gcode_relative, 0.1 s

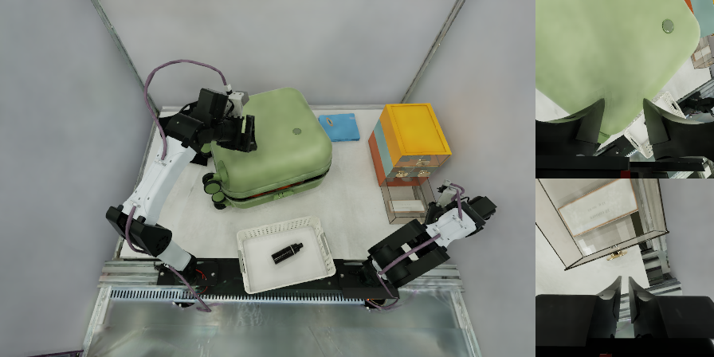R 142 -499 79, 43 -12 -90, -30 -95 -1, 10. L 330 95 307, 53 -48 -70, -42 -87 27, 64. Camera -161 2 956, 49 3 -87, 1 -100 -3

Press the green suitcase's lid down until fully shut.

T1 G91 G1 X9.8 Y1.1 Z-3.0 A-0.3 B-2.4 C0.7 S9.6
T2 G91 G1 X3.0 Y-9.9 Z0.2 A2.8 B0.0 C-1.8 S59.0
